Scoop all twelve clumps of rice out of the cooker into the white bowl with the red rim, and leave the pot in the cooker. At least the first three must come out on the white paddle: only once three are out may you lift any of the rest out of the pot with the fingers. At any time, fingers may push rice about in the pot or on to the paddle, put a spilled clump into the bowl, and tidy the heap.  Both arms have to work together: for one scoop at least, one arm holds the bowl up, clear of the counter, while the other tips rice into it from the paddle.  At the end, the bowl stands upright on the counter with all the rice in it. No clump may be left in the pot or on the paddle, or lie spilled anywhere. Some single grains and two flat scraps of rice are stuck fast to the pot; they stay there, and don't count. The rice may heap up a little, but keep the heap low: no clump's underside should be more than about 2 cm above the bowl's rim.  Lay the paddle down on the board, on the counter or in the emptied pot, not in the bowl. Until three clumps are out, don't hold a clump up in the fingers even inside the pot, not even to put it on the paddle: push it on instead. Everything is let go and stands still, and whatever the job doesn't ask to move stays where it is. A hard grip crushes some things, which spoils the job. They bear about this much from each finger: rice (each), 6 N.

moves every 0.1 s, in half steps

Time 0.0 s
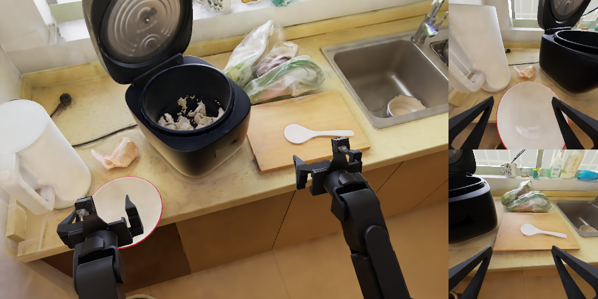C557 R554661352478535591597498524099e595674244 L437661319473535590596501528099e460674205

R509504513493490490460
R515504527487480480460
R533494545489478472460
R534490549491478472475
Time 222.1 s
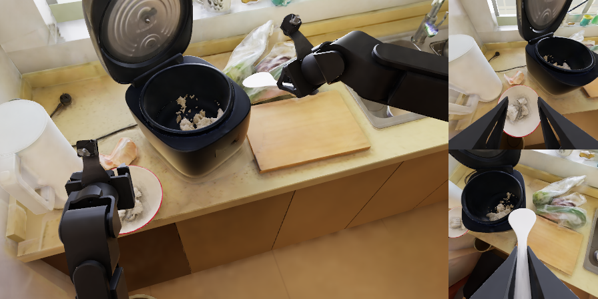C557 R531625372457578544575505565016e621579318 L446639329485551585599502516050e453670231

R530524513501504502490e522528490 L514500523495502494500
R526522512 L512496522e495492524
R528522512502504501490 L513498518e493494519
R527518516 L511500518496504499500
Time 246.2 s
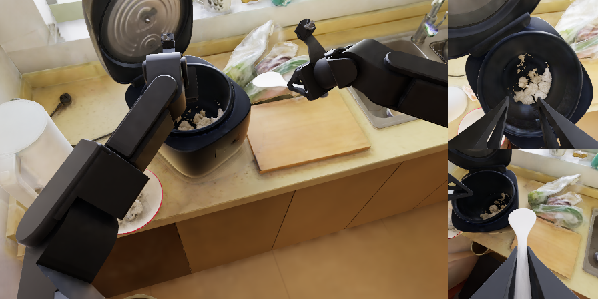C557 R537629375455576547576506564016e626584315 L473644379496588546599497515049e441612290

L502572521488468492500
L507576521488472492500
L496578520490470493500e557502521
L495560509491480495500e536500512
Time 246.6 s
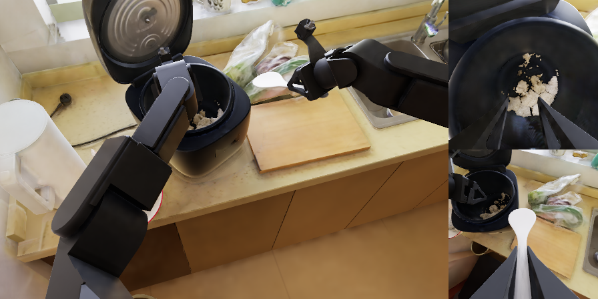C557 R537629375455576547576506564016e626584315 L473656384492591542594493532050e449613293

L497556503492488500500
L505554506496490499500
L512562501493490496500
L513544498493494496500
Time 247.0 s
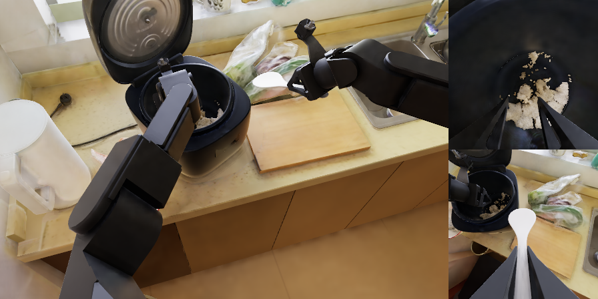C557 R537629375455576547576506564016e626584315 L471666385489592538592495539050e455614295

L509536496495494496500
L510532501499496498500
L515536498495496494500
L518534495495496494500
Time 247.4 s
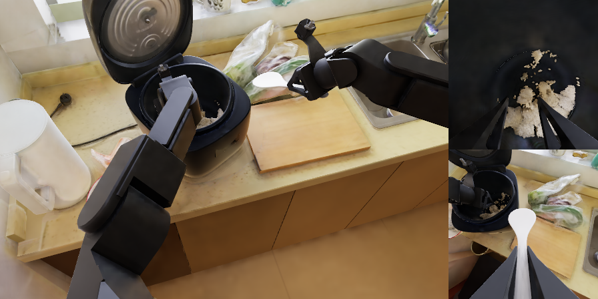C557 R537629375455576547576506564016e626584315 L471670386488592538591494542050e458615295

L514528496
L514526496
L516526496
L518526497497498497500e523494507
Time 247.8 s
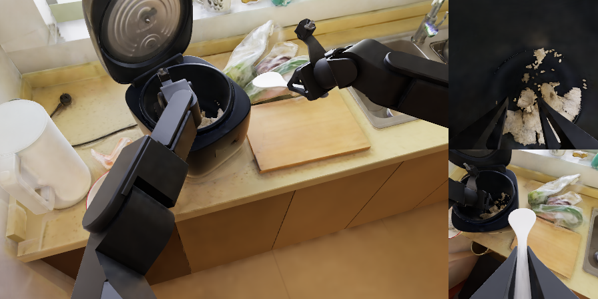C557 R537629375455576547576506564016e626584315 L470673386488592538590494542050e459615295

L518524497497496497500e522492509
L509510498
L510502501
L510498501
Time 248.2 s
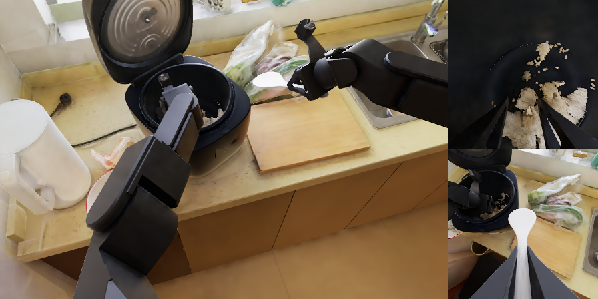C557 R537629375455576547576506564016e626584315 L471677385489593536589493545050e461615296

L512498501
L513498504
L512498503
L510498501
L504498501
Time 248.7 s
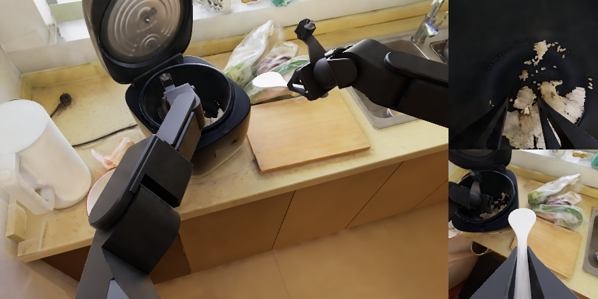C557 R537629375455576547576506564016e626584315 L472677385489593536589493544050e462615296

hold
hold
hold
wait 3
L504506501
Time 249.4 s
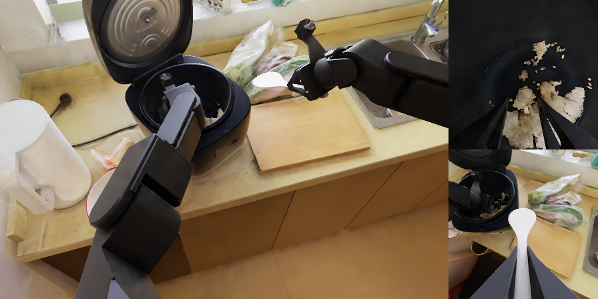C557 R537629375455576547576506564016e626584315 L472677385489593536589494544050e462615296

L506510502
L506510500
L502512499
L501514498
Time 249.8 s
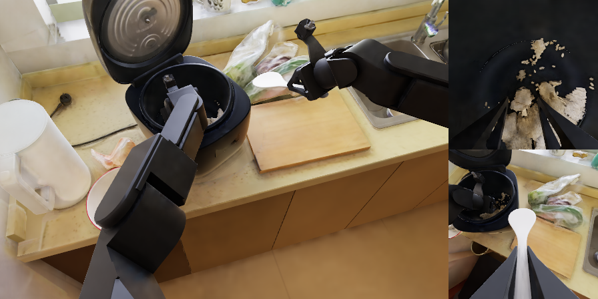C557 R537629375455576547576506564016e626584315 L473678386489592536590494544050e464614297

L501512496
L501514496
L501516496
L499518496
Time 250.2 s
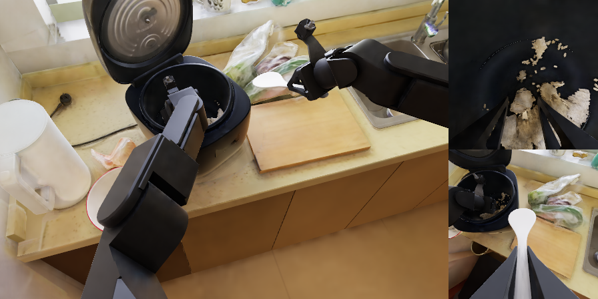C557 R537629375455576547576506564016e626584315 L473680386488592537590494544050e465614297

L499518498
L499516496
L499514496
L501510498
